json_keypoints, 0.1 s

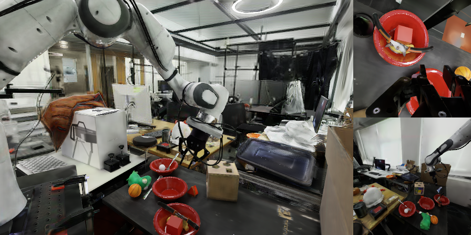R 562 -70 235, -50 5 -86, -54 76 36, 33. Camera 164 -563 564, 57 80 -21, 82 -58 1
{"arm": {"points": [622.1, -75.9, 338.5, 576.1, -90.5, 225.5, 547.3, -50.1, 244.5]}}

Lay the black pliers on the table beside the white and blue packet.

{"arm": {"points": [646.7, -101.5, 311.6, 597.9, -118.2, 200.1, 567.5, -79.6, 220.2]}}
